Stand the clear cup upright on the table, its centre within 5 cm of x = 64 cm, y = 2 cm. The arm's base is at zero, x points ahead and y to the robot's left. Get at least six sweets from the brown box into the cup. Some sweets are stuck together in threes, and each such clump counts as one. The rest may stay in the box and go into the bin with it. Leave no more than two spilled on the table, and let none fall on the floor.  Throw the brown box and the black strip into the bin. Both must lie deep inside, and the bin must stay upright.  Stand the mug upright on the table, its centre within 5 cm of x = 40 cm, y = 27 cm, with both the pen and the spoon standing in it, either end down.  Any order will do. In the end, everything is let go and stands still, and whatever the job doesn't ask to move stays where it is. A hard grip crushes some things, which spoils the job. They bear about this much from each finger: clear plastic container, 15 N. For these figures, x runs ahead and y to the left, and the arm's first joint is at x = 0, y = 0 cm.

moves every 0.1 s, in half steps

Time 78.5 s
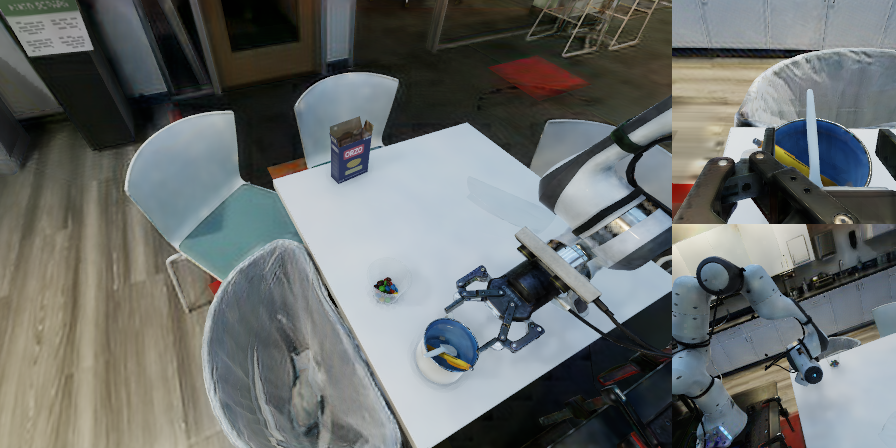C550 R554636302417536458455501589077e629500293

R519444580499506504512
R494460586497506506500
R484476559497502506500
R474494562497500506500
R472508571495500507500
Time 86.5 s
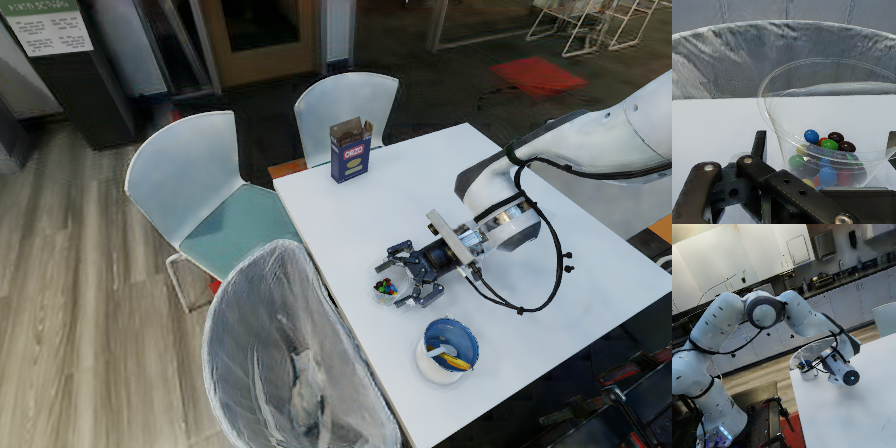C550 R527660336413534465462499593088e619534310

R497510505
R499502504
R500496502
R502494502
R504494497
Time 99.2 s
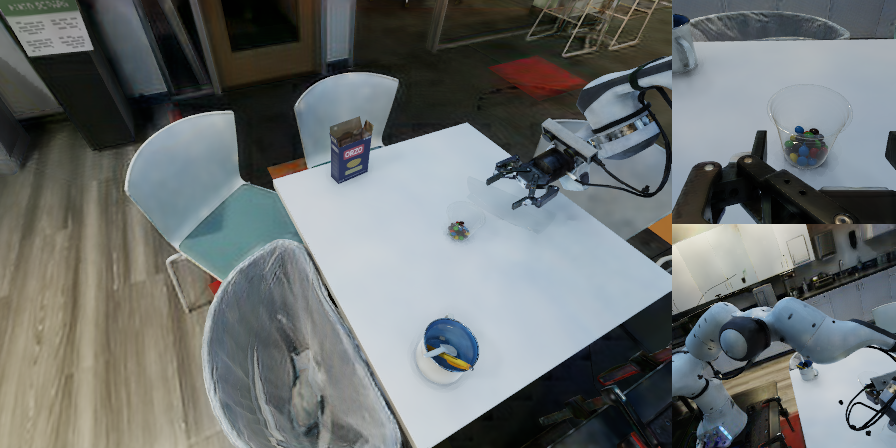C550 R600639390413534464462500592088e654540322

hold
hold
hold
hold
hold
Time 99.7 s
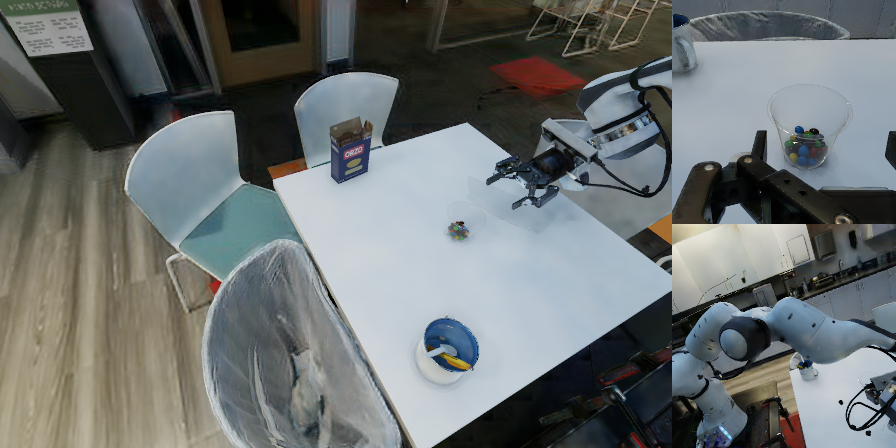C550 R600639390413534464462500592088e654540322

hold
hold
hold
hold
hold
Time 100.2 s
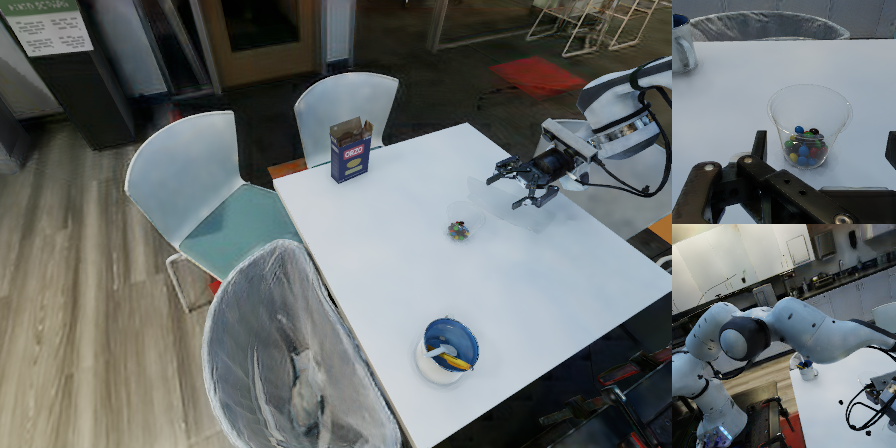C550 R600639390413534464462500592088e654540322

done
